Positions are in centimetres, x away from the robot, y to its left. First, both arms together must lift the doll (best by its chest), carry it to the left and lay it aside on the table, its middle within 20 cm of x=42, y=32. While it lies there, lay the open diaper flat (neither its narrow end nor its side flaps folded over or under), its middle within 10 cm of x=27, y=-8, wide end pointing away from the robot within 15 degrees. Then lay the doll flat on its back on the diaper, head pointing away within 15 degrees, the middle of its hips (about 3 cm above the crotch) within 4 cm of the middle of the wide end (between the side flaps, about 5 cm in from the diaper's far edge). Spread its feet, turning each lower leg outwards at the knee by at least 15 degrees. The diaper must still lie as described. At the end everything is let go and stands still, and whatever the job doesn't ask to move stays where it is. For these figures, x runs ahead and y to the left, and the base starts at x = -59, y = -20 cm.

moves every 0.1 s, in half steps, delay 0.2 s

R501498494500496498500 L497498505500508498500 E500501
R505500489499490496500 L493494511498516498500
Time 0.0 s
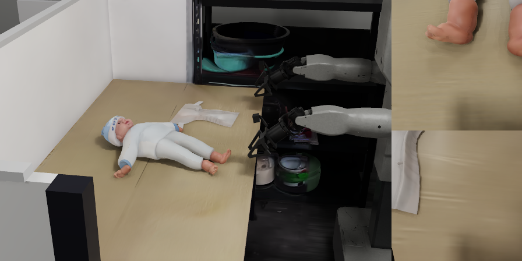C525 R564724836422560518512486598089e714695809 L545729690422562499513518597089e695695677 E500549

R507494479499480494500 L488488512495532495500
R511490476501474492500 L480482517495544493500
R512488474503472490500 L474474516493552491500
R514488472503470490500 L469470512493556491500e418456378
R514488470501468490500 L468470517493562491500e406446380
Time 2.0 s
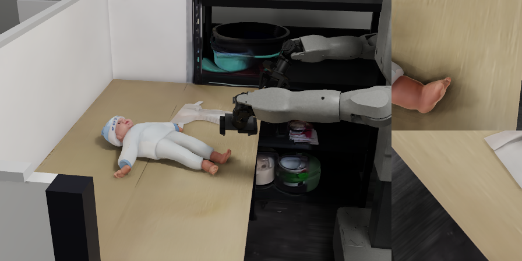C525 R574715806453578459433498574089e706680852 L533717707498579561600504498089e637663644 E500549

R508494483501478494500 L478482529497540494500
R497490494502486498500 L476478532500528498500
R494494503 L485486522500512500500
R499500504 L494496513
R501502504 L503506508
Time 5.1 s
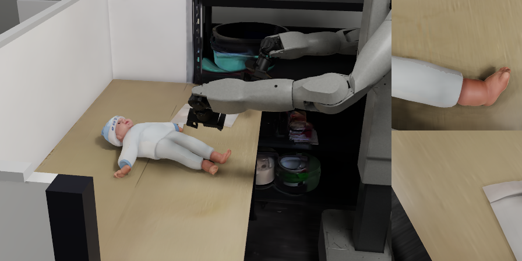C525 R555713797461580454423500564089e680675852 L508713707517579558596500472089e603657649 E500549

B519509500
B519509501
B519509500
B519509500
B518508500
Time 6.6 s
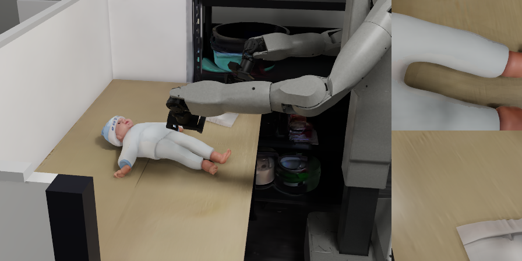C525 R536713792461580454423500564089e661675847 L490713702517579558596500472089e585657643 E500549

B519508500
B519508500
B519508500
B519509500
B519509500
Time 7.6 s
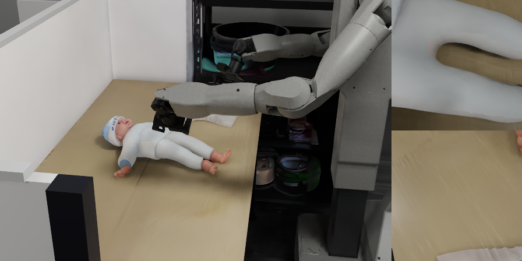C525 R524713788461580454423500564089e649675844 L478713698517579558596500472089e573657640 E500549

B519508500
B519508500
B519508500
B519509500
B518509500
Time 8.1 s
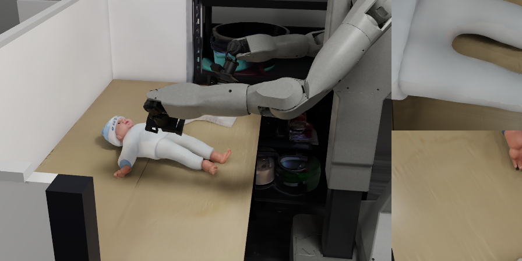C525 R518713787461580454423500564089e643675842 L472713696517579558596500472089e567657638 E500549

B518509500
B518509501
B519509500
B519509500
B519509500
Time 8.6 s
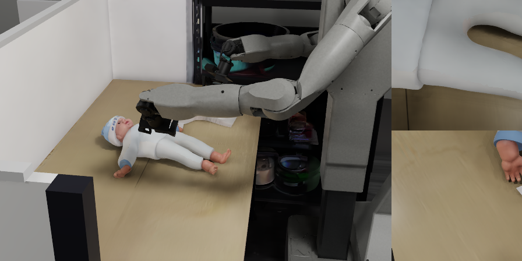C525 R512713785462580454423500564089e637675840 L466713695517579558596500472089e561657636 E500549

B519509500
B519508500
B519508500
B519508500
B519509500
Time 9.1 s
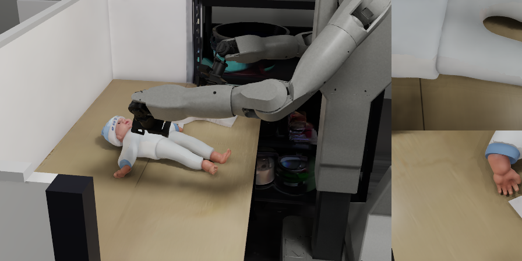C525 R506713783462580454423500564089e631675838 L460713693517579558596500472089e555657634 E500549

B519509500
B519509500
B519509500
B519509500
B519509501
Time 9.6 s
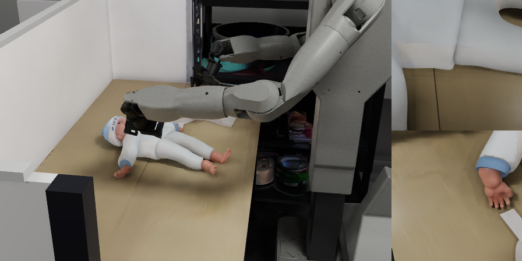C525 R500713781462580454423500564089e625675837 L453713691517579558596500472089e549657633 E500549

B519509501
B519508500
B519508500
B519508500
B519509500
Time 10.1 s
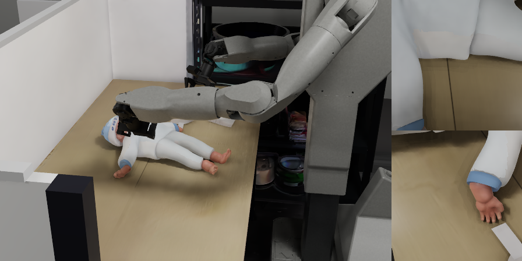C525 R494713780462580454423500564089e619675835 L447713689517579558596500472089e542657631 E500549

B519509500
B519509500
B519509500
B519509500
B519509500
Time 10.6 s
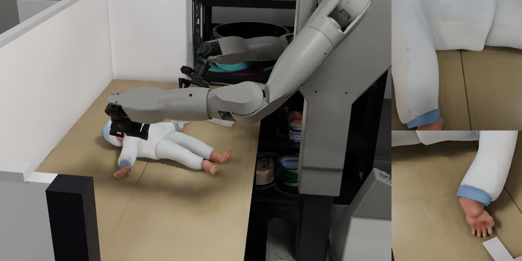C525 R488713778462580454423500564089e613675833 L441713687517579558596500472089e536657629 E500549

B519509500
B519508500
B518508500
B518508500
B518509500
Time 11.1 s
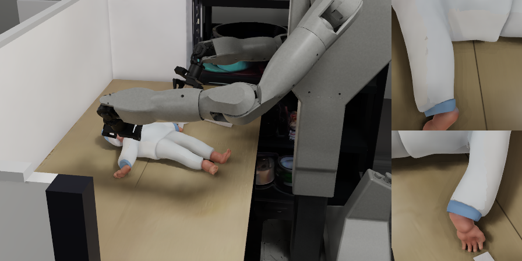C525 R481713776462580454423500564089e606675831 L435713686517579558596500472089e530657627 E500549

B519509500
B519509500
B519509501
B519509500
B519509500
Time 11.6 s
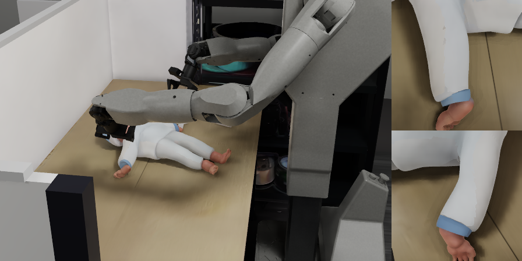C525 R476713774462580454423500564089e600675830 L429713684517579558596500472089e524657626 E500549

B519508500
B519508500
B514506500
B510505500
B506503500
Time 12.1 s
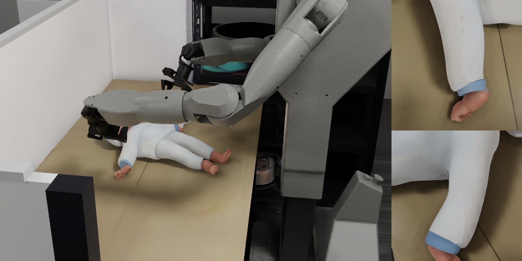C525 R469713773462580454423500564089e595675828 L423713682517579558596500472089e519657624 E500549

hold
hold
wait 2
R498508498502500500500 L505508509498500502500
R497516494504500497500 L513516520496500503500
R496534488507502493500 L527534547490502503500
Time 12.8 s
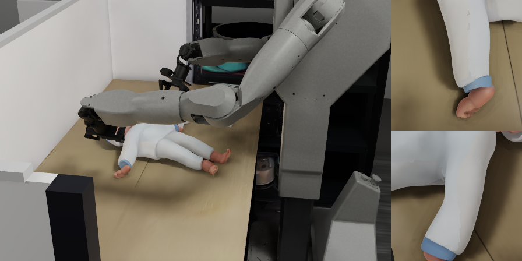C525 R468713772462580454423500564089e593676827 L422713682517580558596500472089e518658624 E500549

R492542485511502492500 L539550563486502502500
R485552476509502493500 L544562581488502504500
R480558471507502493500 L542566585490502503500
R473568467505502495500 L534574570494502501500
R468572462 L526578559
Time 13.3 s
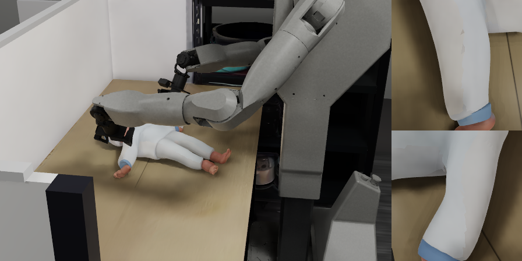C525 R467725769466586461424500565089e589678823 L429725696514586549596501471089e520662628 E500549

R469566464 L517572546
R473560465 L515566536
R476546473 L510552531
R479538477 L510544527
R486524484 L507530519
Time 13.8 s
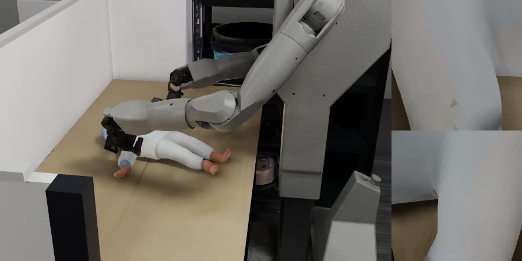C525 R461742762467587462424500565089e583682814 L433741706514586548596500471089e522667637 E500549

R488516488 L506522513
R493508495500500500460 L503512506500500500460
R495502497500500500460 L502506502500500500460
R495496497500500500460 L500502500500500500460
R497496496500500500460 L500502500500500500460
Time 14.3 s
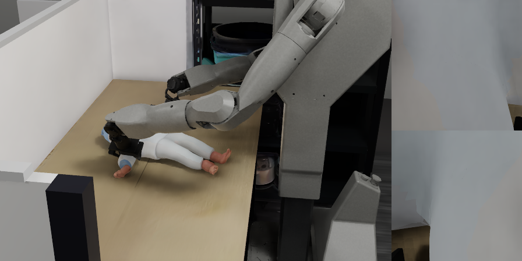C525 R459746760467587462424500566058e580683810 L434745709515586548596500471057e522668641 E500549

R499496496500498500460 L500502500500500500460
R499498496500498500460 L500502500500500502460
R500500498500498500460 L500502500500502502460
hold
hold
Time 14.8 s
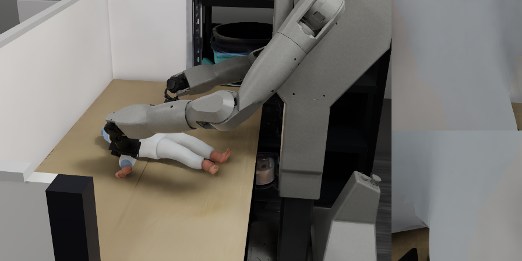C525 R459746761467587463425500566057e580683810 L434745709515586549596499472054e522668640 E500549

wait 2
R502490498 L500490500
R502480498 L500482500
R501458496 L500458500
R501438492 L503436504
R498416484 L500412498
R493402477 L494396489
R488398455 L489394467
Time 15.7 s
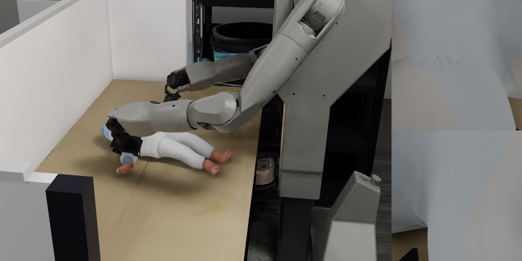C525 R460738760468588465425499566056e579682812 L436739708515588546596499471054e523667635 E500549

R487402437 L489396449504498499490
R483416409494494503490 L493410418502494498490
R481426390494490501490 L496422398501490496490
R476442372494484499490e466542355 L501442377501484496490
R475450352494480499490e451528366 L505456362499482496490
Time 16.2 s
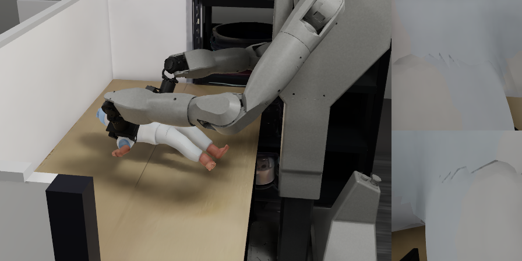C525 R456719749468588465423497564055e573681807 L434719696513586549596501473053e525663621 E500549

R468462341494476499490e433508382 L507472348497478496490
R463466334494472499490e421492394 L506478342498474498490
R457470340494472501490e418482404 L505484346498472498490
R461478350492474501490 L506488356500474498490
R468498361494476499490 L508500368502476498490
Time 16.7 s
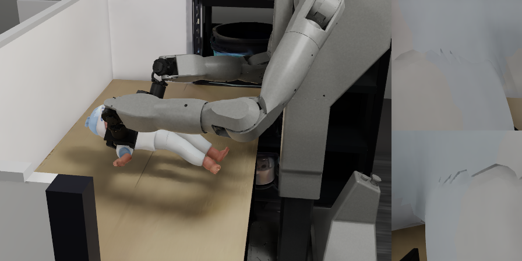C525 R449715718475588460414498550055e561684784 L436715662505587549599500490053e536659602 E500549

R471510365496476499490 L509510372502478498490
R476520370494480499490 L506524380502482498490
R481526375494484499490e464476402 L503530387502486498490
R489542392494490499490 L497540407502492500490
R495554408496494499490 L495550422
